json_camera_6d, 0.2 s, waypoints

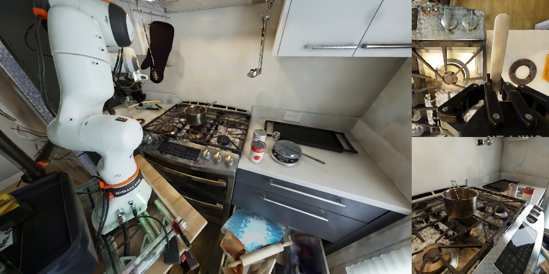R -484 -239 960, -2 86 51, -92 -22 33, 15. Camera 570, -2 -81 -59
{"arm": {"position": [-0.484, -0.239, 0.960], "rotation": [-0.398, 0.465, -0.791, -0.917, -0.221, 0.332], "gripper": 0.015}}

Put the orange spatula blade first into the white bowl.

{"arm": {"position": [-0.527, -0.237, 0.974], "rotation": [-0.195, 0.470, -0.861, -0.981, -0.089, 0.173], "gripper": 0.000}}
